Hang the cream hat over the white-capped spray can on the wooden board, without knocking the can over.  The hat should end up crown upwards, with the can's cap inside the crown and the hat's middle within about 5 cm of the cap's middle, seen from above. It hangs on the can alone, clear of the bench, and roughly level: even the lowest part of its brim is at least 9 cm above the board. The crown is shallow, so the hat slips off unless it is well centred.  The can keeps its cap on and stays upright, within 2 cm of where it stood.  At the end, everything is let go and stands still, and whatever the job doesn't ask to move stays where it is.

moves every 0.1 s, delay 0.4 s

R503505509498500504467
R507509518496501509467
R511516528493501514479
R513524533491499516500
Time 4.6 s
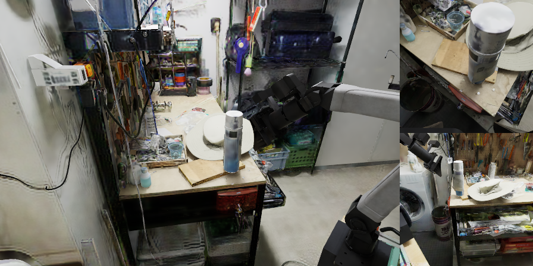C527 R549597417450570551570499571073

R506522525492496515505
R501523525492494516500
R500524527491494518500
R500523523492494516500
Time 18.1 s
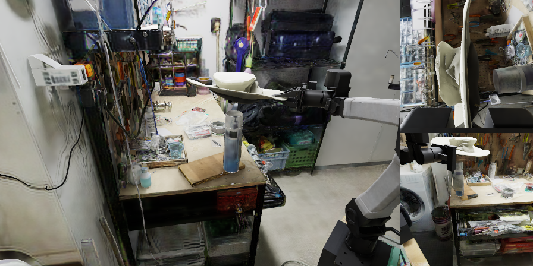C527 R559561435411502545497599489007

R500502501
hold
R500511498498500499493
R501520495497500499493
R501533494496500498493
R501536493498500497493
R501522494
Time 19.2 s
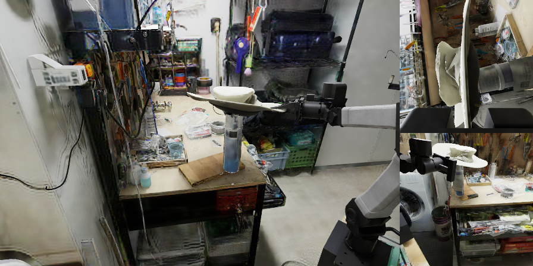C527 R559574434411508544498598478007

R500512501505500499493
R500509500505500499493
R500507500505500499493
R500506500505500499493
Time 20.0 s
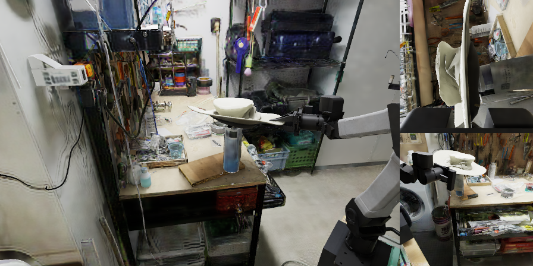C527 R559583433411508544499598481007

R500502500503500499493
R500501500503500499493
R501501500503500499493
hold
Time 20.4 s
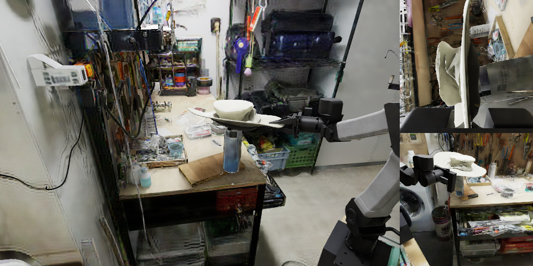C527 R559585433411507544499598481007

R500501500503500499540
R500500501502500499540
R500501500502500499540
R500502500500500499520
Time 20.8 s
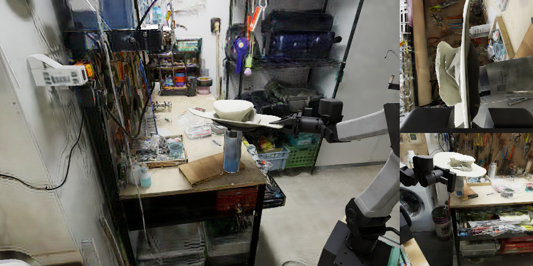C527 R559586433411507544499598482007

R500502500
R500502500
hold
R514502494
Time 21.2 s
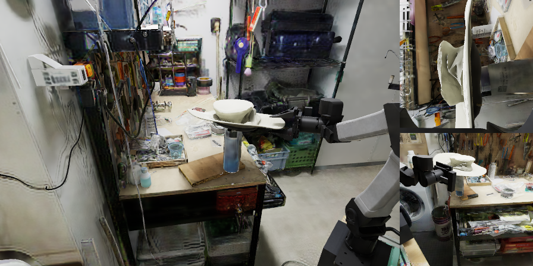C527 R559585433411506545499599485053

R527502487
R526501486
R524499481
R519497479499497501500
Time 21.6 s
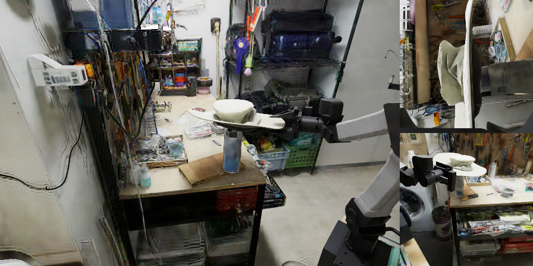C527 R560585433411506545500599486053

R519499479499496501500
R518500481498497501500
R514499483499497500500
R509500485499497500500
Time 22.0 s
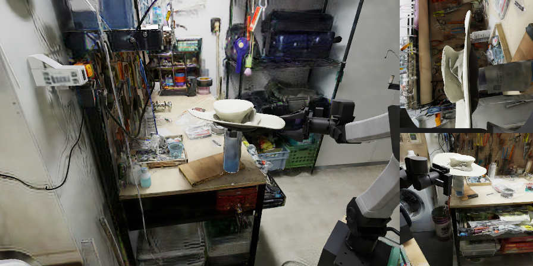C527 R569585431412506547499599485053

R506499487499497500500
R505499488
R506498489
R507496490
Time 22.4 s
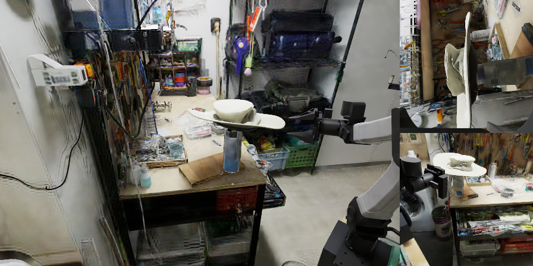C527 R576585428412506547499599485053

R507494490
R505494492
R502493494
R500492495
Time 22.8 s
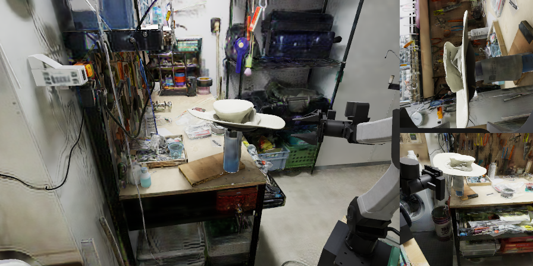C527 R578586426411507546499599484053

R500491496
R500491497
R500491497
R500492498
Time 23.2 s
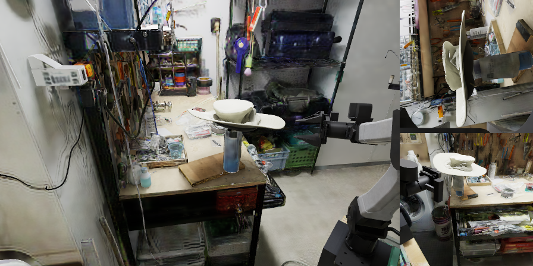C527 R579586424411507545499598482053

R500495499
hold
hold
hold
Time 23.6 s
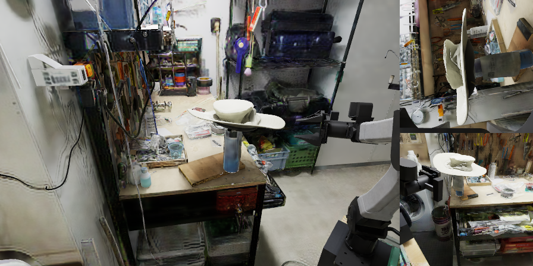C527 R579585423411506545499599484053

hold
hold
hold
hold
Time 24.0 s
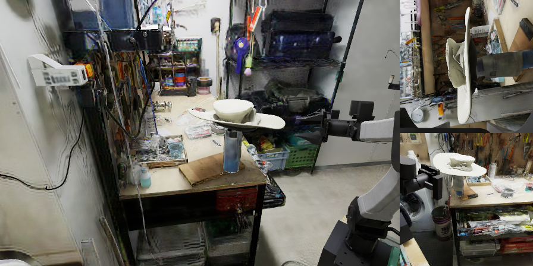C527 R579584423411506545499599485053

hold
hold
hold
hold
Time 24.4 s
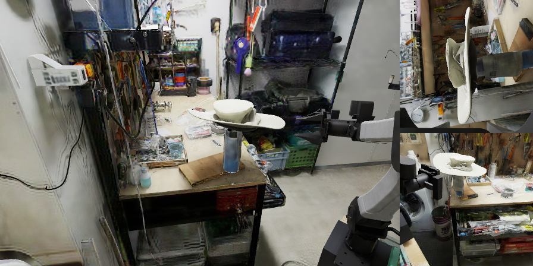C527 R579584423411506545499599485053

hold
hold
hold
hold
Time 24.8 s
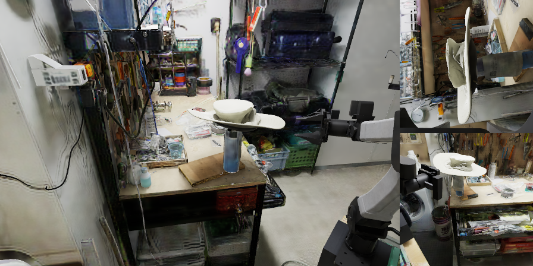C527 R579584423411506545499599485053

done
